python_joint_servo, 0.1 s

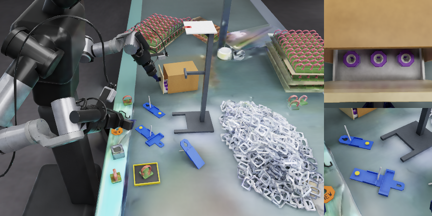R joints 26 -43 -35 -135 -106 75 -145, 250 -225 271, 43 75 -50, 87 -50 0, 103. L joints -3 23 4 -114 15 79 73, 386 332 63, 51 9 -86, 18 -98 0, 9. Camera 384 -1032 962, 1 78 -63, 100 -2 -1
right.servo_j([0.448, -0.746, -0.612, -2.352, -1.851, 1.302, -2.536])
right.gripper.move(0.103)
left.servo_j([-0.060, 0.397, 0.063, -1.984, 0.255, 1.381, 1.266])
left.gripper.move(0.009)

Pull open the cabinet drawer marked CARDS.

left.servo_j([0.021, 0.384, 0.050, -2.056, 0.248, 1.399, 1.258])
left.gripper.move(0.000)
